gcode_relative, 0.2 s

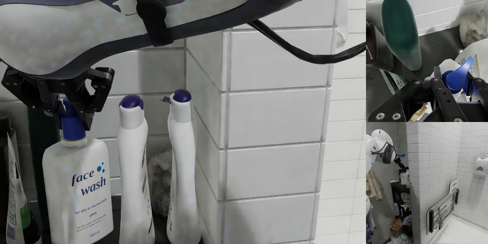R 770 313 202, 44 -27 -86, -52 -85 1, 31. Camera 112 444 459, 85 -37 -37, -40 -92 0

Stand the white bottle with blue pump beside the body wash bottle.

G91 G1 X0.4 Y0.2 Z-7.8 A-0.1 B-0.3 C-1.1 S0.0
